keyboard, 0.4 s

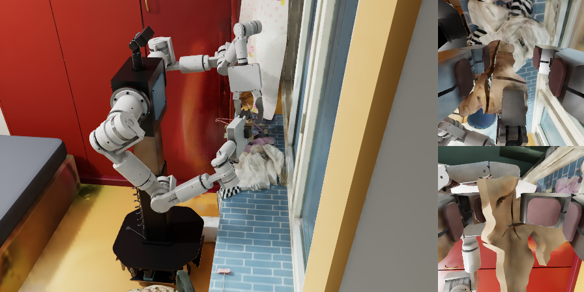R 155 985 1661, 35 14 93, 6 98 -17, 4. L 161 1001 1695, 14 95 -26, 95 -20 -23, 87. Camera 1276, 0 56 83, 100 0 0

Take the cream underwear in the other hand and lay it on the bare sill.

R> a1 s9 x1 L> d7 r29 w40 i2 e2 l1 z14
